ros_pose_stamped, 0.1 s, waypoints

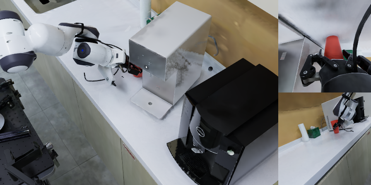R 720 -187 59, 76 -6 -64, 8 100 0, 84. Camera 79 -1126 1193, 37 53 -76, 82 -57 0
pose: {position: {x: 0.7198, y: -0.1874, z: 0.0589}, orientation: {x: 0.038, y: 0.906, z: -0.017, w: 0.422}}
gripper: {position: 0.0836}

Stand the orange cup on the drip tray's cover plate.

pose: {position: {x: 0.7178, y: -0.1870, z: 0.0584}, orientation: {x: 0.038, y: 0.906, z: -0.016, w: 0.421}}
gripper: {position: 0.0498}
